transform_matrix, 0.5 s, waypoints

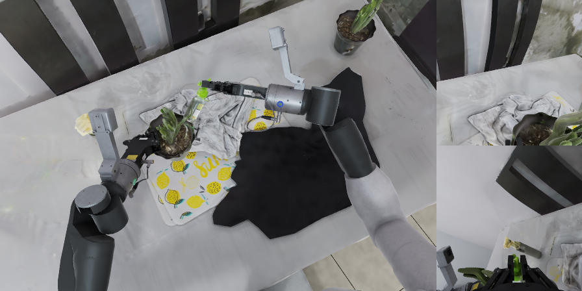R 566 -77 275, 64 75 -16, 31 -44 -85, 9. L 554 84 177, 65 -52 -55, -46 -85 26, 8. Camera 194 68 973, 31 -14 -94, -42 -91 0
right matrix: 0.708 0.305 0.637 0.566 -0.489 -0.439 0.754 -0.077 0.510 -0.845 -0.162 0.275; gripper: 0.009
left matrix: 0.604 -0.465 0.648 0.554 -0.089 -0.847 -0.525 0.084 0.792 0.259 -0.553 0.177; gripper: 0.008

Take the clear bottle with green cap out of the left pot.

right matrix: 0.680 0.357 0.640 0.561 -0.438 -0.502 0.745 -0.081 0.588 -0.788 -0.185 0.278; gripper: 0.000
left matrix: 0.604 -0.465 0.648 0.554 -0.089 -0.847 -0.525 0.085 0.792 0.259 -0.553 0.177; gripper: 0.000
